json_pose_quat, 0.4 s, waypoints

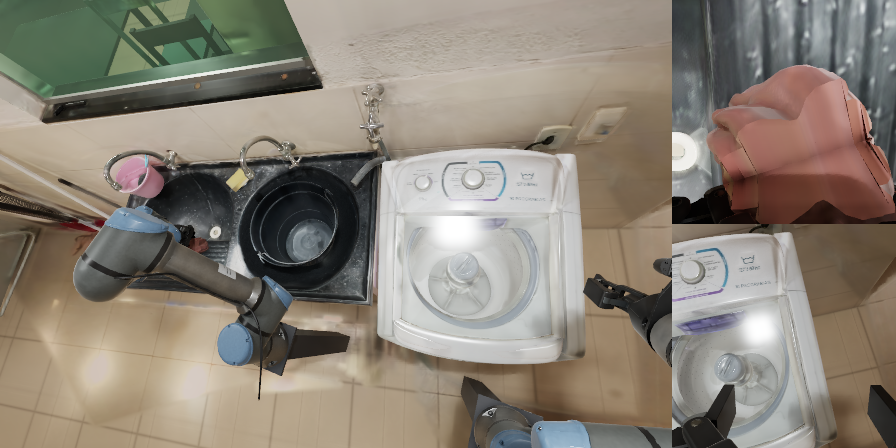R 369 -434 437, 50 2 -87, 0 -100 -2, 87. L 228 881 -44, -18 -4 -98, -96 -23 18, 72. Camera 192 -156 1120, 23 35 -91, 30 -91 -28
{"right": {"position": [0.369, -0.434, 0.437], "rotation": [0.012, -0.966, 0.003, -0.259], "gripper": 0.087}, "left": {"position": [0.228, 0.881, -0.044], "rotation": [0.070, 0.781, -0.617, -0.058], "gripper": 0.072}}

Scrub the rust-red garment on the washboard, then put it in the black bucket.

{"right": {"position": [0.369, -0.434, 0.438], "gripper": 0.088}, "left": {"position": [0.242, 0.881, -0.050], "rotation": [0.072, 0.781, -0.618, -0.056], "gripper": 0.033}}
